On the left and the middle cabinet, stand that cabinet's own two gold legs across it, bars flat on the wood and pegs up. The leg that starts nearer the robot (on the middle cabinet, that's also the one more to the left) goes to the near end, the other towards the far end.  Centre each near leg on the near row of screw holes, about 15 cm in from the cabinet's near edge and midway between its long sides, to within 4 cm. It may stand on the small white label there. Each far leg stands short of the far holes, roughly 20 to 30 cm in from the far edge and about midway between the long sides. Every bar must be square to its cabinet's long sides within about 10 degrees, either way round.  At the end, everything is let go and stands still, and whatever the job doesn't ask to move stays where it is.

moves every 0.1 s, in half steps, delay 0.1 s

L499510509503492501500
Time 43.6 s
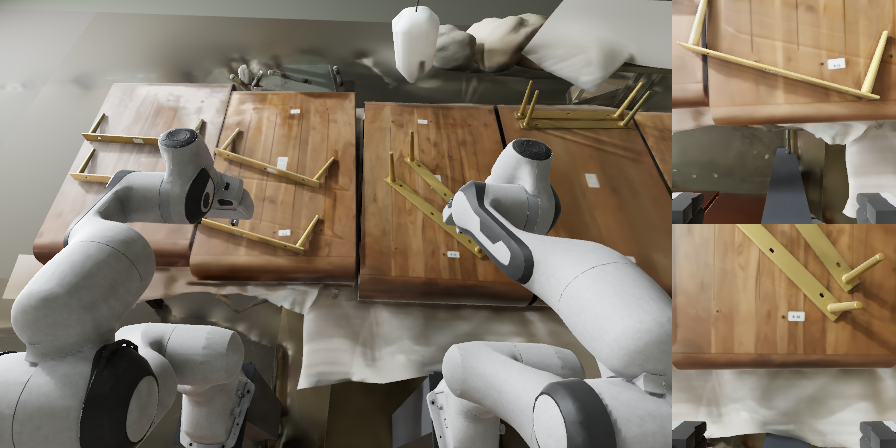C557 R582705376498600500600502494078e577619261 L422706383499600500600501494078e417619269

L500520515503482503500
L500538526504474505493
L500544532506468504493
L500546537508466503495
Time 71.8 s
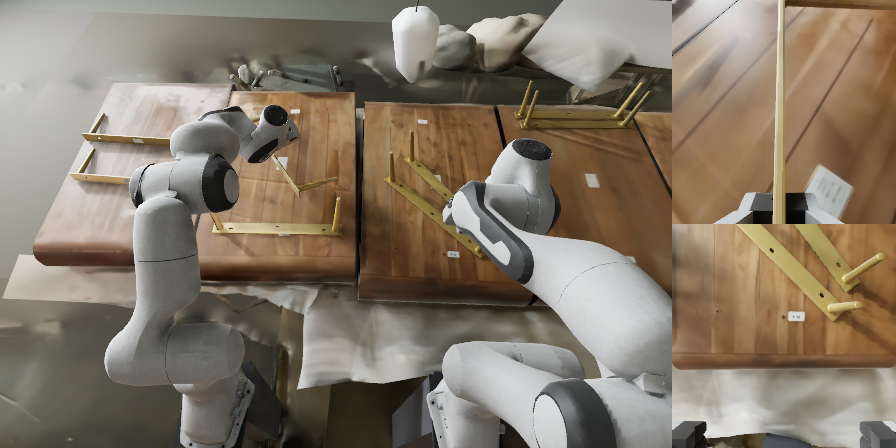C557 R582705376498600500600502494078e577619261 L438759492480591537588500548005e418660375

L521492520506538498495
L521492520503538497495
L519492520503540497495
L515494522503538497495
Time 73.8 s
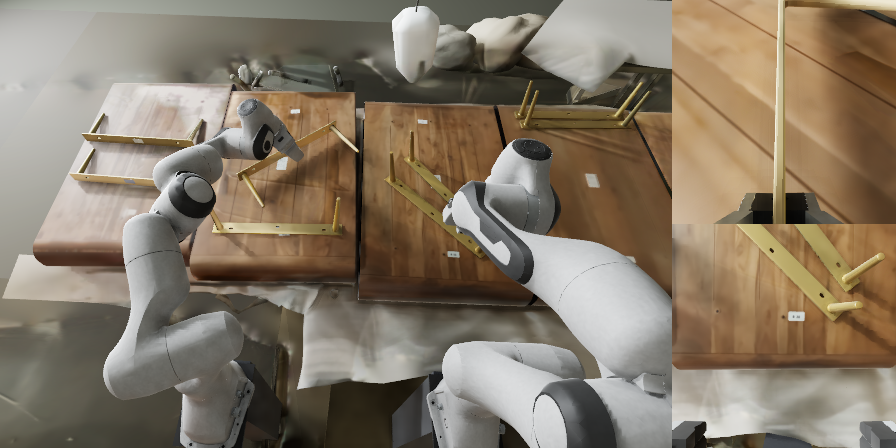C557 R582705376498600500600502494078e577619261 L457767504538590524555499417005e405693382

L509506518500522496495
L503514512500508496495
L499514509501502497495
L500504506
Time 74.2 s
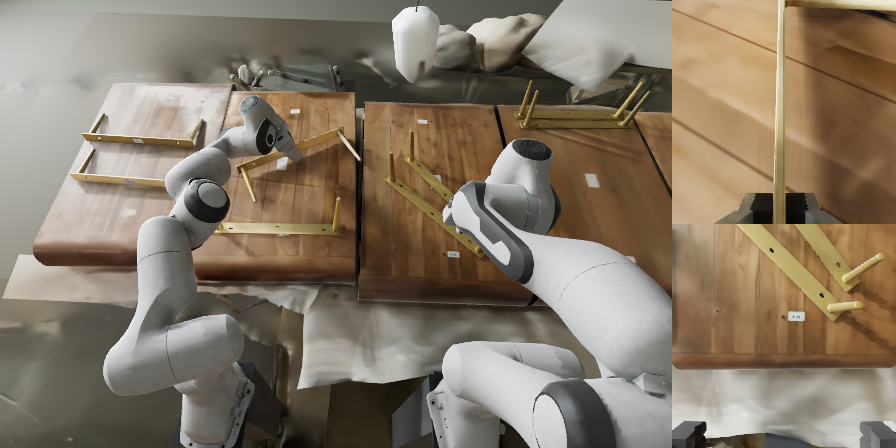C557 R582705376498600500600502494078e577619261 L459771505541589519545498411005e411699382

L497500510
L499504507
L498506505
L498506505
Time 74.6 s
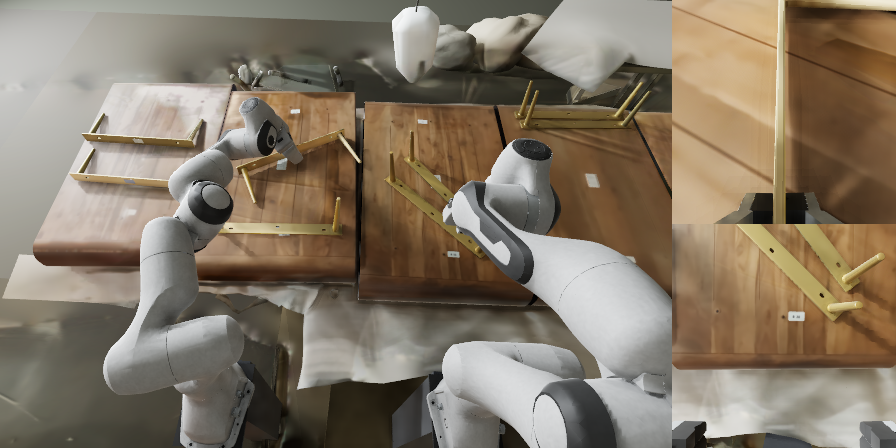C557 R582705376498600500600502494078e577619261 L459772505541589519544498410005e413701382

L497504508
L497504508
L497504508e513500501
L498504505
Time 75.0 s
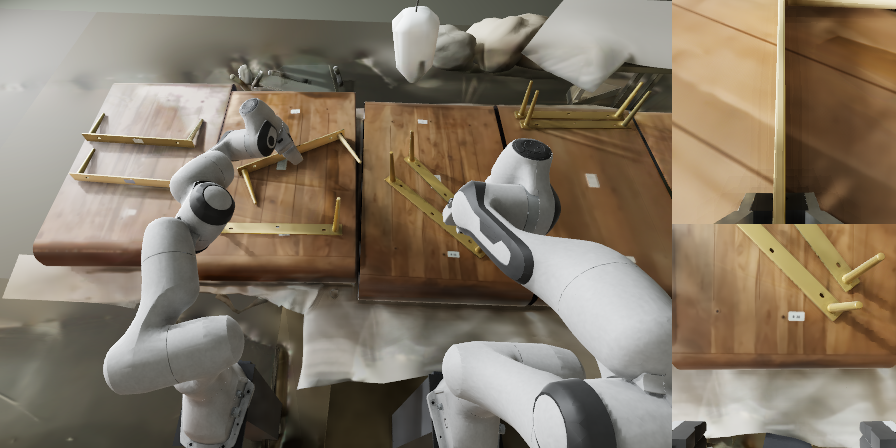C557 R582705376498600500600502494078e577619261 L459773505542589518544497410005e414701382

L498502505
L498502505
L497504503
L497502503
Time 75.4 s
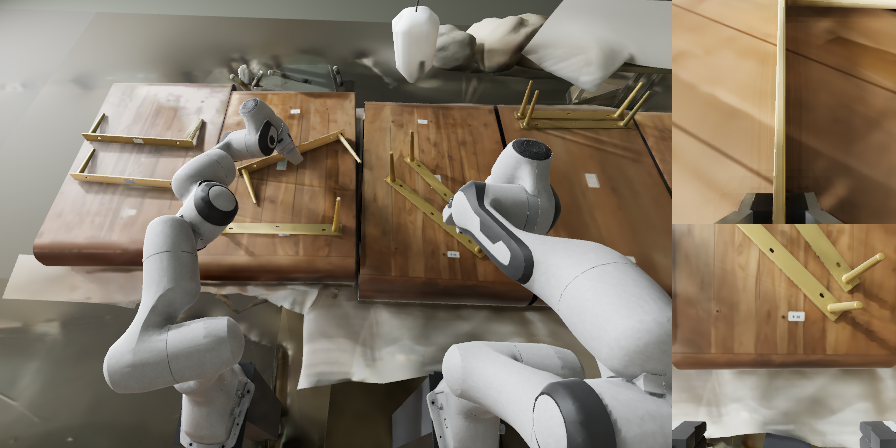C557 R582705376498600500600502494078e577619261 L459773506542589519545498411005e414701382

L497502503
L497502503
L497502503502500499521
L497502503500500500521
L496502501500500500519
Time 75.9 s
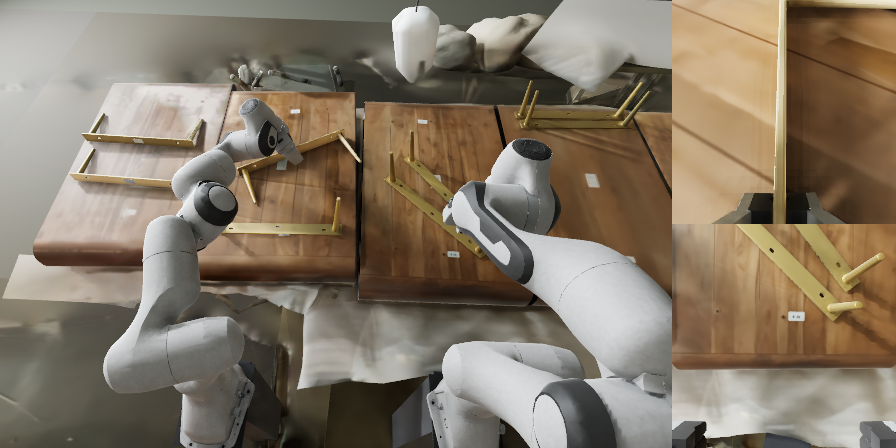C557 R582705376498600500600502494078e577619261 L459773506542589520545499411016e414701382

L501504497
hold
hold
hold
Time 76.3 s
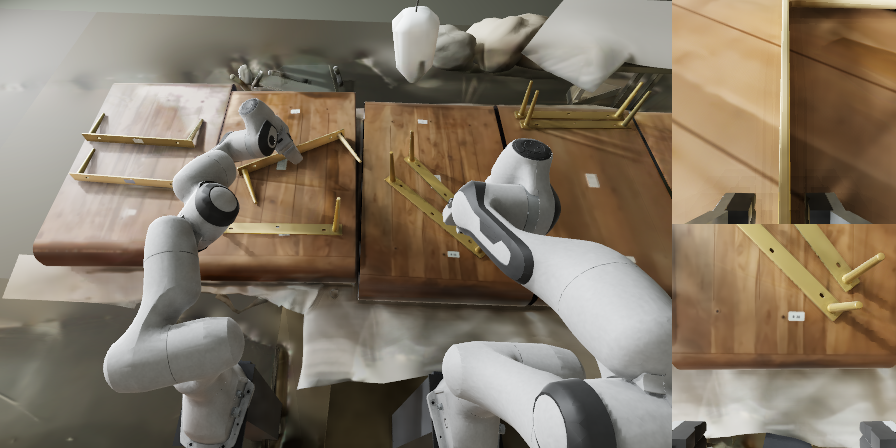C557 R582705376498600500600502494078e577619261 L459773506542589519545498411025e415701382

hold
L500472500
L500446500
L491434482496488501500
L480448465491476504500
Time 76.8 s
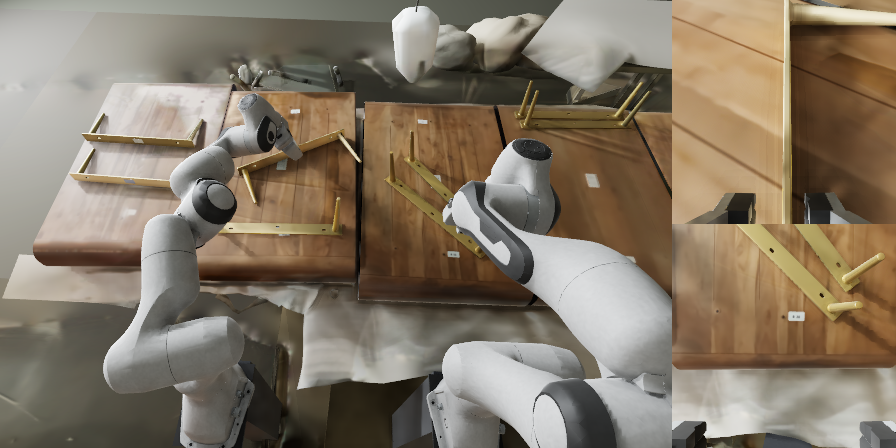C557 R582705376498600500600502494078e577619261 L459766507542589520546498411025e412697382

L469482450489468504500
L471500449489466504500
L476506451490466506505
L476502451490466506505
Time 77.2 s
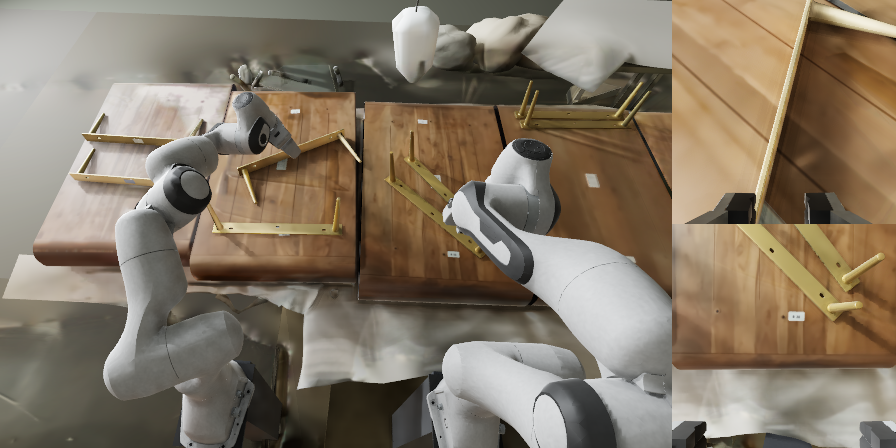C557 R582705376498600500600502494078e577619261 L453762498535591521565493425025e402681380

L473498453489466504506
L469500450489464504500
L471504449489464504500e503438481
L474502450488466507500e512440480
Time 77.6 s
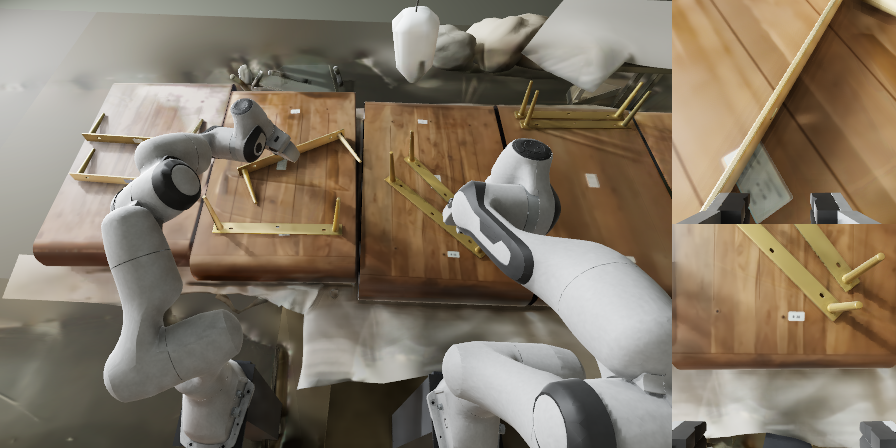C557 R582705376498600500600502494078e577619261 L447763488525595521584489448031e399668376

L474500452488466507505
L475502454489466504505
L472506451489466504505
L471504449489464504500
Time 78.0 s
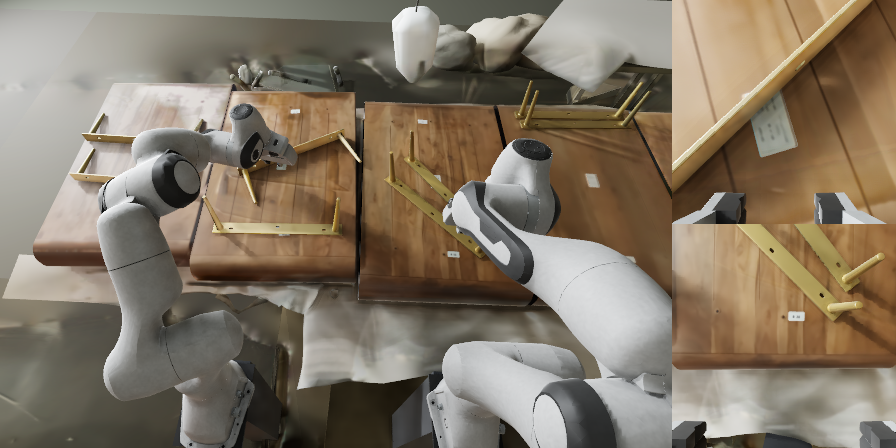C557 R582705376498600500600502494078e577619261 L441763479517597517595488471035e401658372

L472500451490464506500
L474500452490466506500
L474504450489466504505
L472504451487466505505
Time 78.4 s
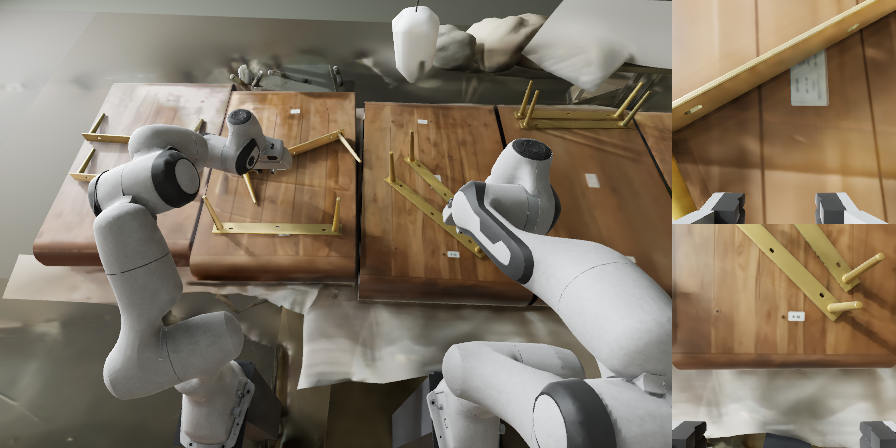C557 R582705376498600500600502494078e577619261 L435763470510599513600491498038e403651368

L472502451487466505505
L472500451487466505500
L479512459491470504500
L483524468493476503500
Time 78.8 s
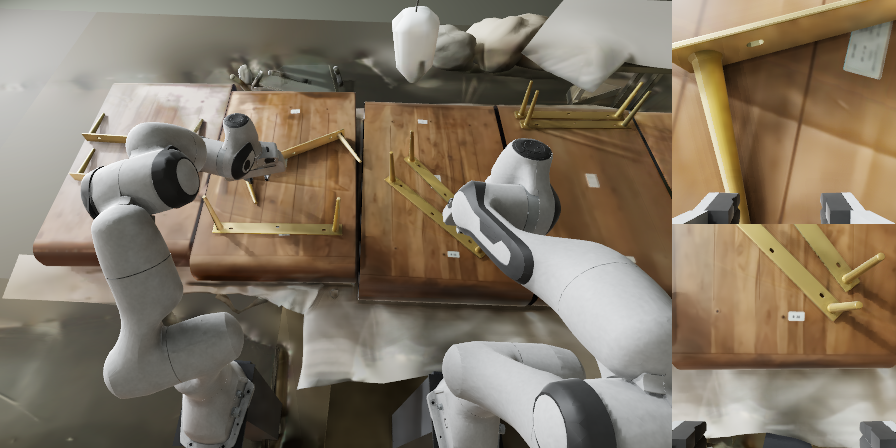C557 R582705376498600500600502494078e577619261 L430764461504600505597495523041e404647366

L489528478494482502500
L493518483494488502500
L494514490497492503500e512500502
L496514491498494501500
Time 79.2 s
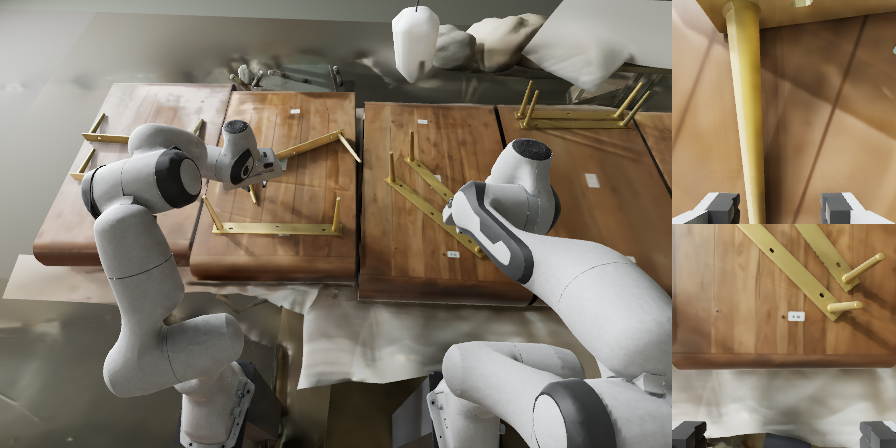C557 R582705376498600500600502494078e577619261 L428768458503600502595497532041e405647366

L499516492498494501500
L497516493498494501500
L495516493498494501500
L498516494498494501500
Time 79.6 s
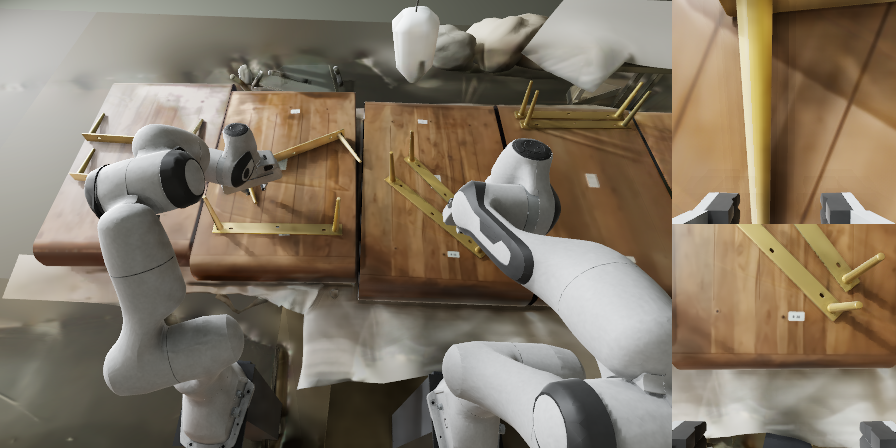C557 R582705376498600500600502494078e577619261 L427771457502600501593498536041e406647367

L499510496
L499506496
hold
hold
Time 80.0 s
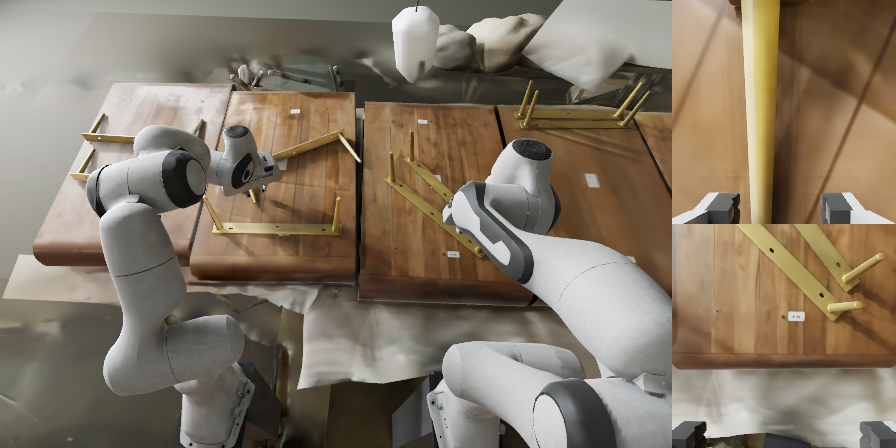C557 R582705376498600500600502494078e577619261 L427773456502600500593498537041e406648367

hold
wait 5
L497504499
L495510498
L495510498
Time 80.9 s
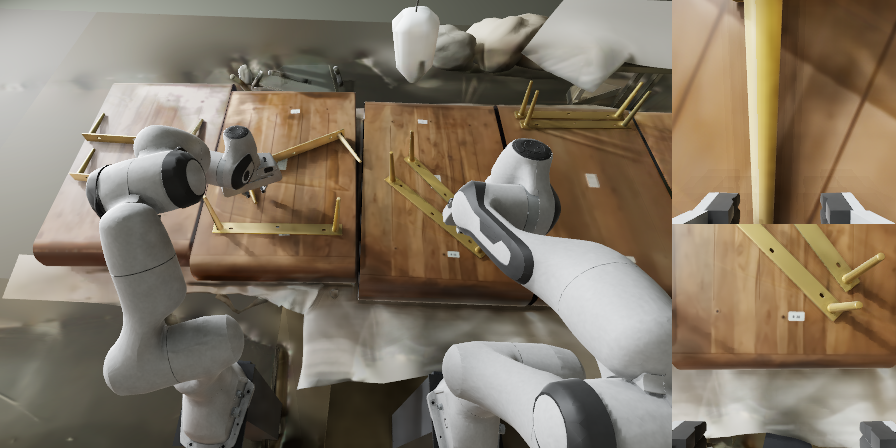C557 R582705376498600500600502494078e577619261 L427773456502600500593498538041e406648367

L495512498
L495510498
L495510498
L496510500502502499500
